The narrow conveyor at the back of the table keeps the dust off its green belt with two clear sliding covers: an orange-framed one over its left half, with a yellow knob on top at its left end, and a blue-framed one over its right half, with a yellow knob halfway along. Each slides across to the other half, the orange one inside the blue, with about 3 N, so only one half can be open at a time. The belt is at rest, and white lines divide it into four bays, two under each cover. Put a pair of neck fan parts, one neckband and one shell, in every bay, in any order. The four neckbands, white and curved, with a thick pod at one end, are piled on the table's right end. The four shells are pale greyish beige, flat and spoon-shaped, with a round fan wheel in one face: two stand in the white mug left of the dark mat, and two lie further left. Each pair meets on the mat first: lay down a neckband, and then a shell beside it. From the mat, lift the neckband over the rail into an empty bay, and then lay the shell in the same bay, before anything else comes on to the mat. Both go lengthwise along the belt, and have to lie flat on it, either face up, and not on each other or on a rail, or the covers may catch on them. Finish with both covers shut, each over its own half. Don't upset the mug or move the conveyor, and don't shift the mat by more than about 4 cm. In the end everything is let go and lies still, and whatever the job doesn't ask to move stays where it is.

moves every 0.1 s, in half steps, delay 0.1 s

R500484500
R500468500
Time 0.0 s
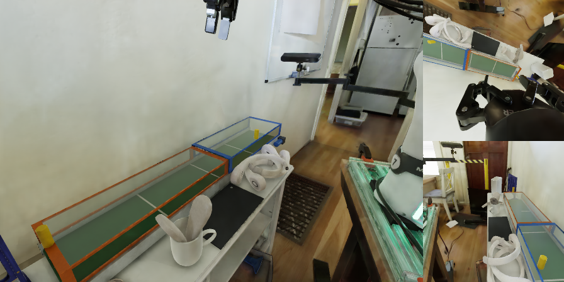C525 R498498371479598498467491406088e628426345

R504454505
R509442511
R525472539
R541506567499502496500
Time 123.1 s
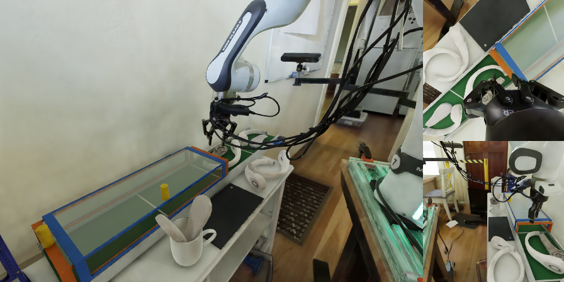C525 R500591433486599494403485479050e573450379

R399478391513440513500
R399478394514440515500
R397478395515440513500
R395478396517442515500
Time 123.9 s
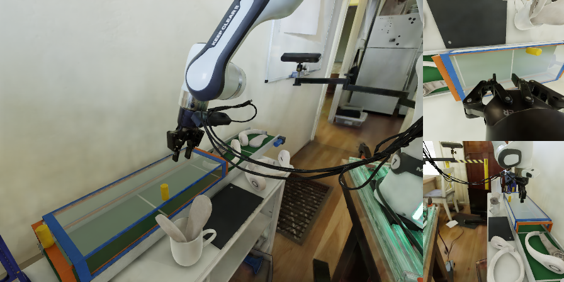C525 R469584393474596495437479426050e569448367

R368490400518448514500
R364496398518448514500
R361500397519450515500
R355502397521452514500
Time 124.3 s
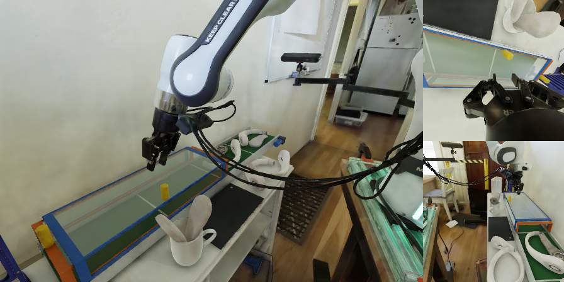C525 R454580373469595495461482409050e565451361

R353502393521454514500
R349502392520456513500
R347504393520460513500
R347512396520462510500
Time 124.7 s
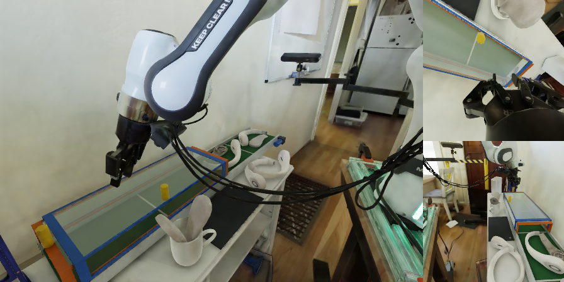C525 R436576352462592494486488402050e558457354

R347520396520466507500
R352538409519470505500
R359554421518476504500
R384580458515486503500
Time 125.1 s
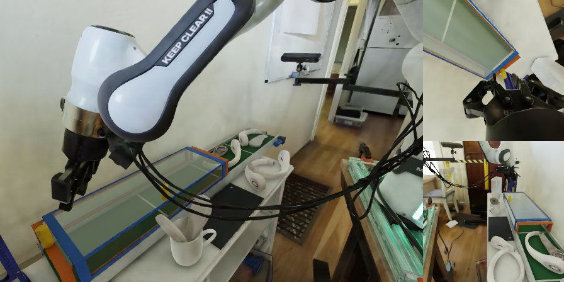C525 R419576332459591493505494400050e550469347

R409600489511492501500
R431598512508498501500
R445586524508500501500
R457568526507500500500
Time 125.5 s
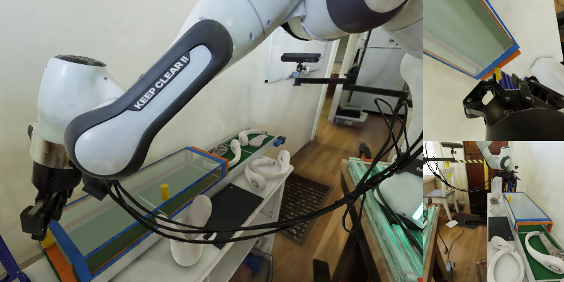C525 R410587326458591493510497401050e544484343

R463556521507500500500
R472538519507500500500
R476526518507500500500
R481518517506502498500
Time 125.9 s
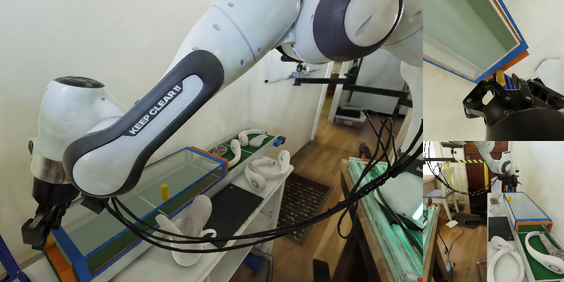C525 R406594326458590493510498401050e542493343

R483514518506502498500
R486514518506502498500
R486514518506502498500
R485510517506502501460
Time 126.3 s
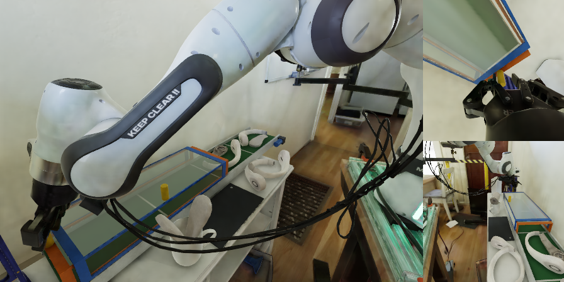C525 R406595327459591494510498401050e541494343

R481498512502502503460
R481488505501502504460
R486482501500502503464
R492484499498502501475
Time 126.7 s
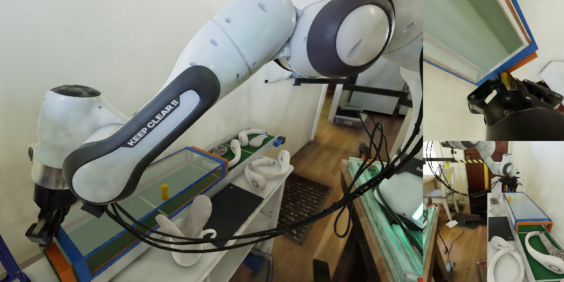C525 R405597328459591496511500401023e541498343

R491486502500502503479
R491486502500502503479
R491486502500502503479
R491486502
R491486502
R491486502
R491486502
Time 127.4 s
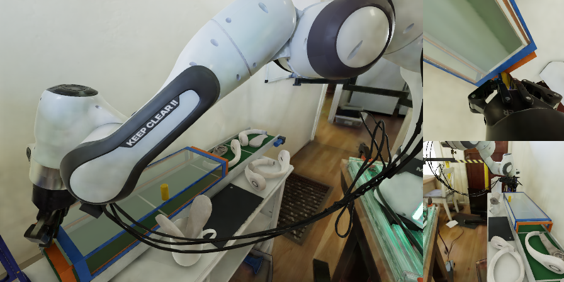C525 R405597328460592496510500401021e541498342

R491486502
R491486502
R491486502
R491486502
R491486502
R491486502
R491486502
R491486502
R491486502
R491486502
R491486502
R491486502
R491486502
R503492510
R513498517
R532500538
R549500561
R582500601
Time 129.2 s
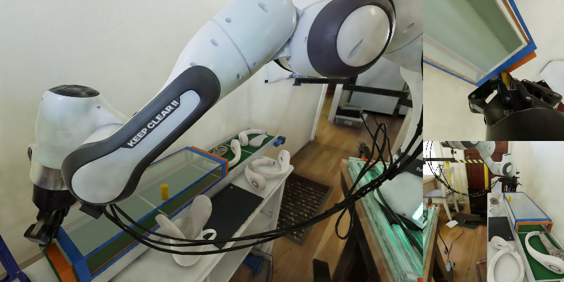C525 R406597328459591496509500400021e541497343

R614500639
R640500670
R660500692504498495490
R670500705504498495490
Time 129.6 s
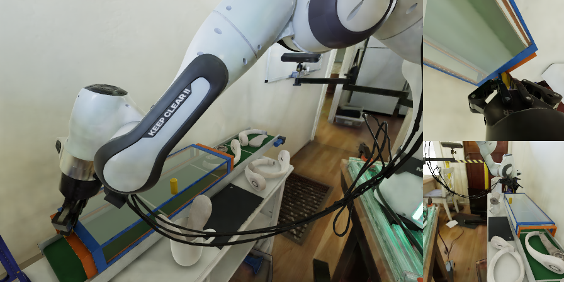C525 R413597338457590495508498400021e543486349

R673500710505498496490
R673500710505496496490
R671500707506496498490
R667500702507498500490
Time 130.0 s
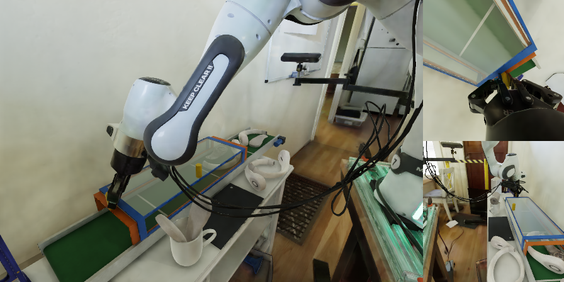C525 R431597359458590494508497400021e549473363

R664500697507498500490
R657500692507498500490
R655500689506498501490
R651500684507498502490
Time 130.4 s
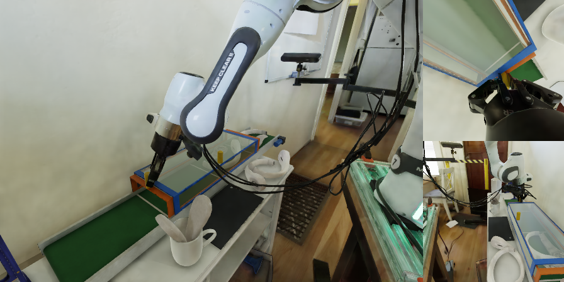C525 R450597382459591494508497400021e559465378

R649500681507498502490
R645500676507498502490
R641500671505496504490
R630500660505496504490
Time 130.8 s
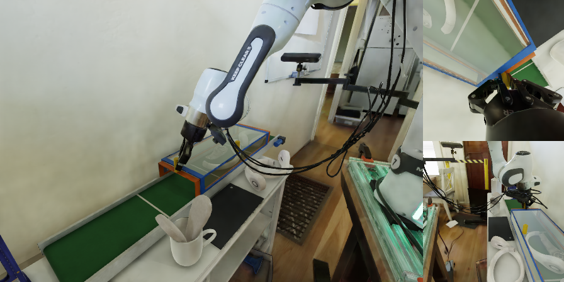C525 R469597405460591494508497400021e572460392

R620500647505496504490
R597500617505496504490
R575500591505494504490
R550500562505494504490
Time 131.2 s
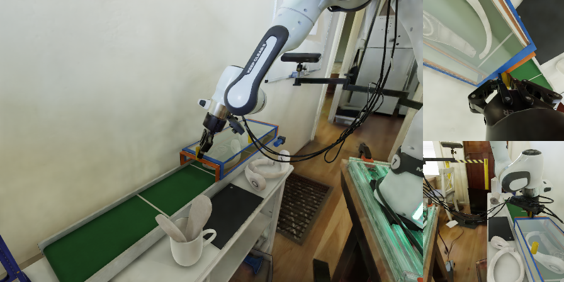C525 R486598425460591495507498400021e585459403

R534500542504492505490
R525500529504492505490
R519500525504492505490
R512500516504492505490
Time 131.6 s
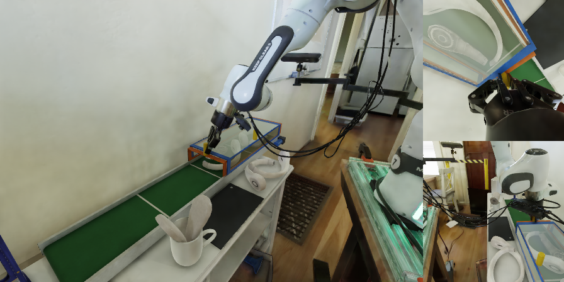C525 R492598433460591496506498400021e590459407

R506500508504492505490
R504500505504492505490
R504500505504492505490
R504500505504492505490
R504500505504492505490
R504500505504492505523
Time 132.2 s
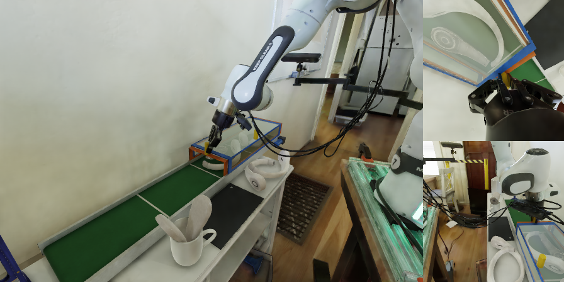C525 R493598434460591496506498400021e591459407

R504500505504492505523
R504500505504492505523
R506502495502490503514
R507504487501490502500
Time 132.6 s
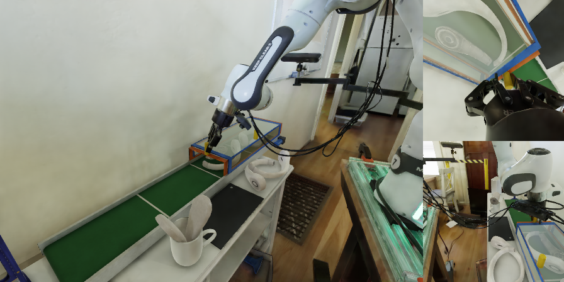C525 R492597436459591497505499400042e592460408

R509504483501490502500
R509504483501490502500
R509504483500492500500
R509504483
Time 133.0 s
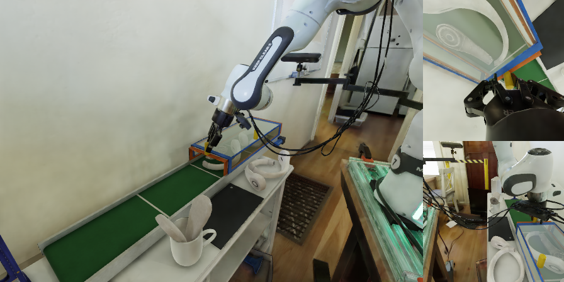C525 R492597437458591497508500400045e592460408

R511504481
R511504481
R511506481
R509506483
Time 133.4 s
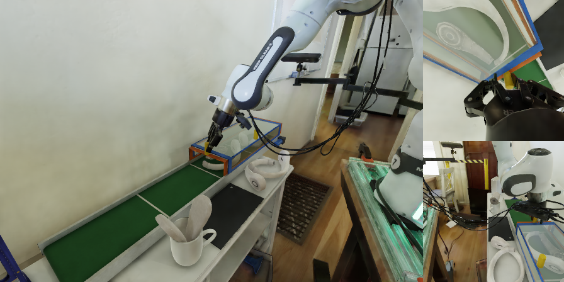C525 R492597437457590497509501400044e593460409

R507504482
R503500488
R501498492
R499496496
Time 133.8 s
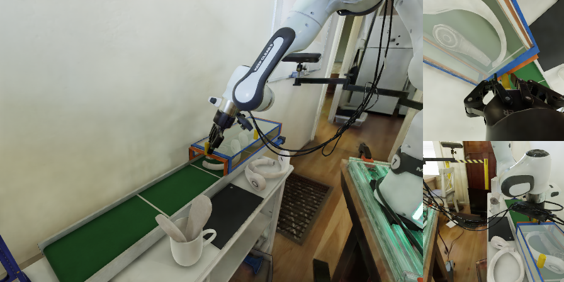C525 R493598435458591496510500401044e593460409

hold
hold
hold
hold
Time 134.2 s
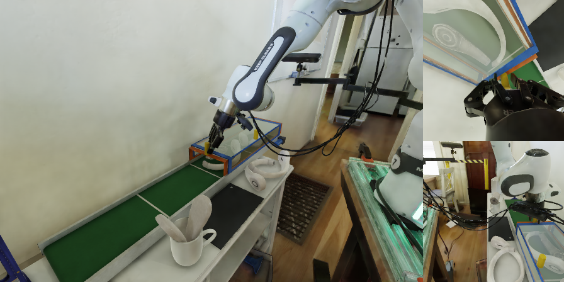C525 R493597435458591496510500401044e593460408

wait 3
R511490494
R521478491
R539458495497506500500
R556442500497508500500
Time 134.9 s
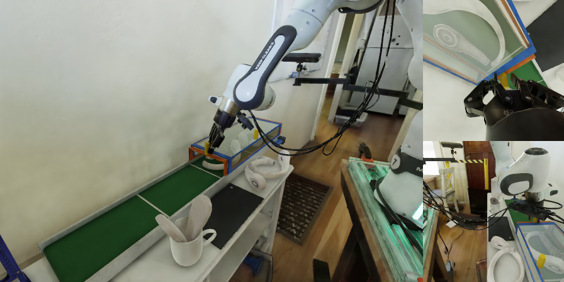C525 R494596434458591496511500401044e594458407

R592444518489526496509
R624454531481540492509
R648470533471556489506
R659478530467566487500
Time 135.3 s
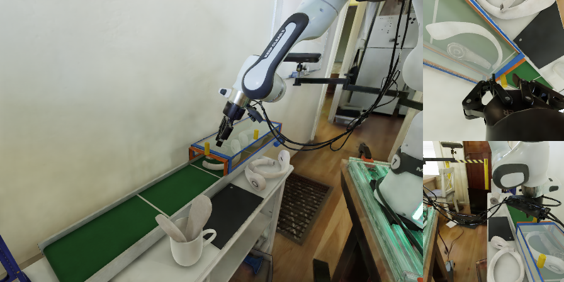C525 R506589437459591497497495400054e603452405

R655486522465576487500
R647488518465580487500
R641488516465584487500
R636488517465586487500
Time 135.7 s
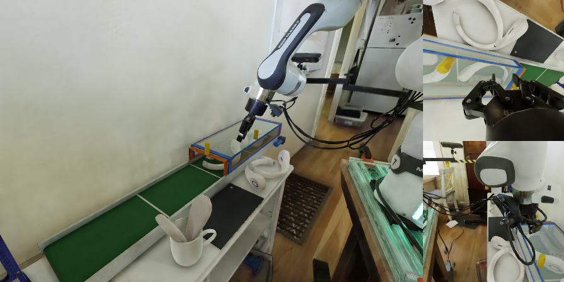C525 R529589442463593496459479411054e614445401

R635488518465588487500
R633488519465588487500
R631490520466588486500
R634492523468588484500
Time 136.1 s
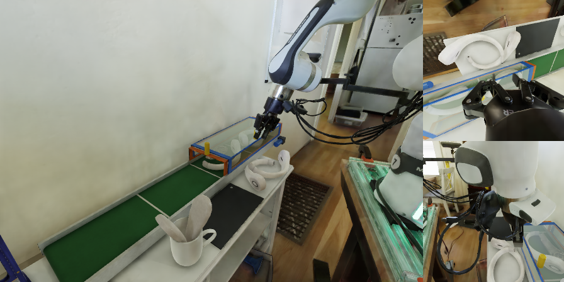C525 R550589445467594495423470444054e619441395

R638502525469586486500
R639510524472584486500
R632534525473578488500
R625556525477572490500
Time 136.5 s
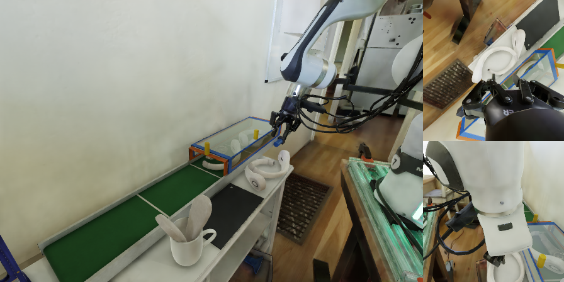C525 R572590449472596495405472487054e621438391

R584584521482552493500
R546610520486534498500
R506610511492518499500
R485604507496508501500
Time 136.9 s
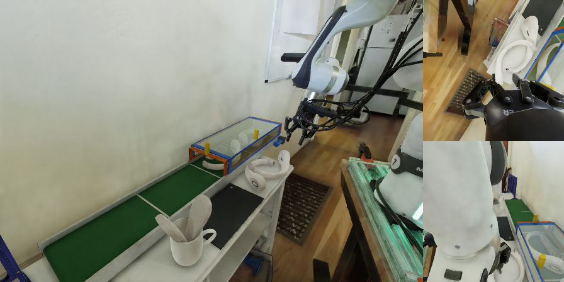C525 R588599451475597494404477515054e624441396

R480576507
R483548511
R488528517
R492518519
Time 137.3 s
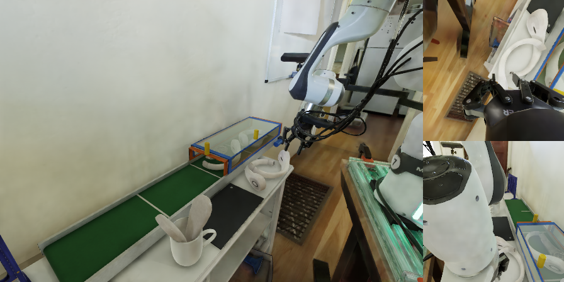C525 R586608449475597493404477518054e625447404

R493514518
R492514516
R494516512
R494514509
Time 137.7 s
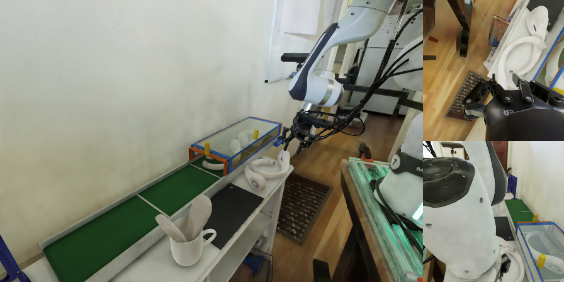C525 R586609451475597493404477518054e625448405

R496510505
R498504501
hold
hold
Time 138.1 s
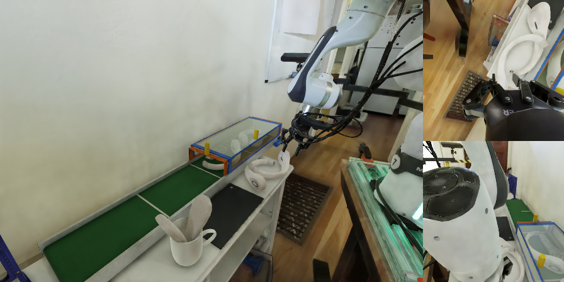C525 R585611452475596493405476518054e625450407

R502496499
R502496499
R502496499
R502496499
R502496499
R502496499
R502496499
R495522504498498501500
R488548507497496502500
R482570506
R477588503
R477586503
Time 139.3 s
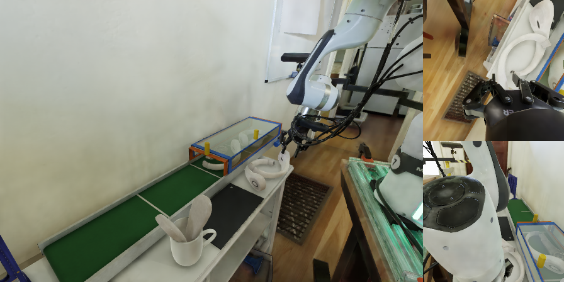C525 R585614452475596492404476517054e625453409

R480578500
R486556501
R492536499
R497522500
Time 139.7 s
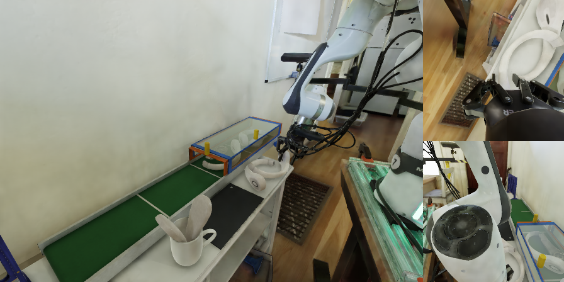C525 R582623451474596491404476518054e624460415

R499514498
R499510498
R499510498
R499510496498498501460
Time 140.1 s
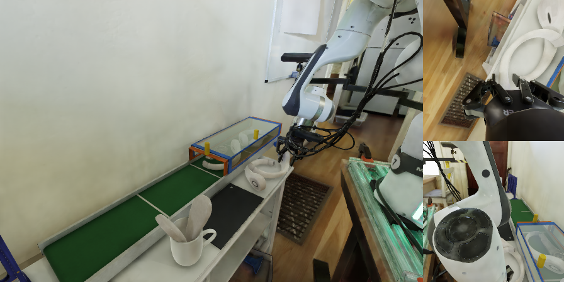C525 R582624451474596491405476518054e624461416

R499512496498498501460
R499512496498498501460
R499510496500498503460
R499510498501498502471
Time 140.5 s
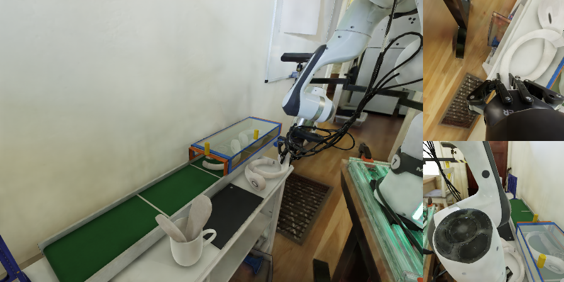C525 R582624451474596491405476518030e624461416

R499510498501498502471
R501494492501498502471
R501478484
R501442484
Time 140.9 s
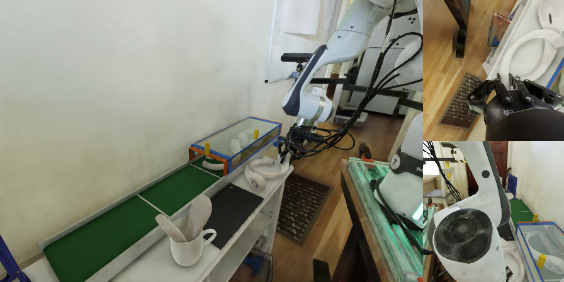C525 R582624451474596491404476517029e624461416

R503404485
R504388495
R507382500
R511406494
